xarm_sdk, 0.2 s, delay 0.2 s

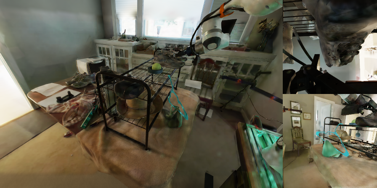R 654 -343 401, 92 -3 -40, 5 100 3, 89. Camera 403 548 591, 43 -74 -52, -85 -52 2
arm.set_servo_cartesian([654.3, -343.2, 401.0, 175.6, 66.6, 173.4])
arm.set_gripper_position(850)

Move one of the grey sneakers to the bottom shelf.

arm.set_servo_cartesian([681.6, -354.4, 387.0, 180.2, 67.0, 176.2])
